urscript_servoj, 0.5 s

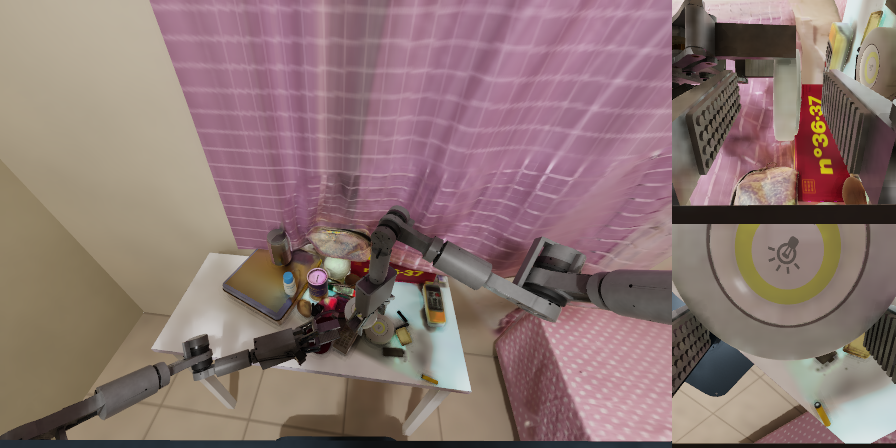R joints -48 94 54 -81 34 101 18, 418 -92 126, -1 0 -100, 66 -75 0, 78. L joints 71 99 -57 -49 -151 45 -129, 391 5 133, 32 -95 1, -1 -1 -100, 45. Torso joints 206. Base. Camera 58 0 825, 73 0 -68, 0 -100 0
servoj([-0.8423, 1.6477, 0.9391, -1.4142, 0.5916, 1.7638, 0.3069]) # right
rq_move(8) # right
servoj([1.2407, 1.7242, -0.9930, -0.8544, -2.6291, 0.7919, -2.2589]) # left
rq_move(113) # left
set_torso([0.206])
set_base([0.000, 0.000, 0.0000])

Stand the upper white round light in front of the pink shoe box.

servoj([-0.8525, 1.5273, 1.0388, -1.2293, 0.6315, 1.6147, 0.1401]) # right
rq_move(43) # right
servoj([1.2920, 1.7090, -1.0595, -0.8973, -2.5361, 0.8252, -2.3107]) # left
rq_move(110) # left
set_base([0.000, 0.000, 0.0001])
